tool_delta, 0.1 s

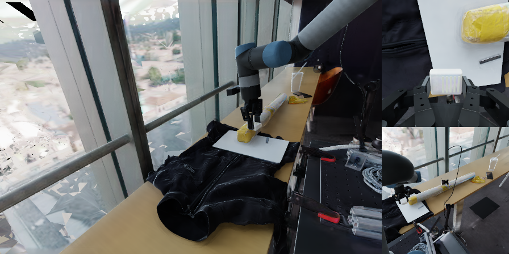R 232 320 700, 13 98 -12, 69 0 72, 47. Camera 474, -3 41 91, 100 8 0

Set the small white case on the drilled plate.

R430481507500501500460
